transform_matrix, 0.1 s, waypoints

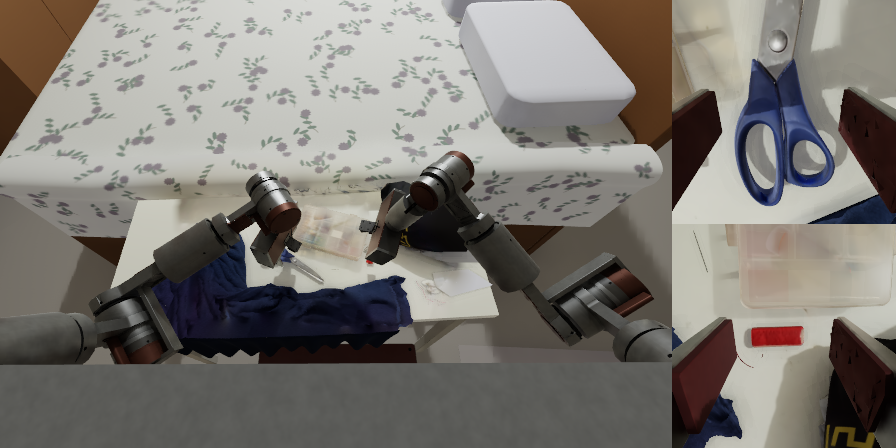R 446 -89 94, 18 23 -96, 94 -31 11, 47. L 441 144 39, 0 1 -100, -92 39 0, 56. Base. Head 0 60. Camera 66 0 827, 51 0 -86, 0 -100 0
right matrix: 0.271 0.945 0.184 0.446 0.924 -0.309 0.225 -0.089 0.270 0.109 -0.957 0.094; gripper: 0.047
left matrix: -0.390 -0.921 0.000 0.441 -0.921 0.390 0.006 0.144 -0.006 0.002 -1.000 0.039; gripper: 0.056
base: 0.000 0.000 0.000
head: 0.000 1.049

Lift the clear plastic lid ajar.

right matrix: 0.269 0.935 0.231 0.444 0.931 -0.314 0.187 -0.079 0.247 0.165 -0.955 0.092; gripper: 0.046
left matrix: -0.347 -0.938 0.015 0.443 -0.938 0.346 -0.019 0.141 0.012 -0.021 -1.000 0.058
base: 0.000 0.000 -0.001
head: 0.000 1.047
